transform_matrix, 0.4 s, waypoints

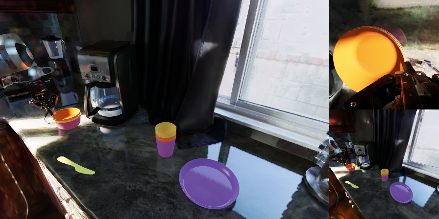R 421 465 73, 16 -15 -98, -69 69 -22, 2. Camera 209 -399 480, 68 56 -47, 64 -77 1
matrix: -0.708 -0.689 0.156 0.421 -0.706 0.692 -0.150 0.465 -0.004 -0.216 -0.976 0.073; gripper: 0.002

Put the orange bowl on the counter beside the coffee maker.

matrix: -0.707 -0.691 0.149 0.420 -0.707 0.692 -0.146 0.465 -0.003 -0.209 -0.978 0.132; gripper: 0.000
